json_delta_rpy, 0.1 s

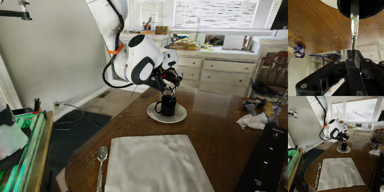R 731 70 185, 71 18 -68, -25 97 0, 10. Camera 288 -525 473, 35 82 -45, 92 -39 0

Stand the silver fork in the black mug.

{"arm": {"position": {"x": -1.6, "y": -0.3, "z": -6.7}, "grip": 0.00}}
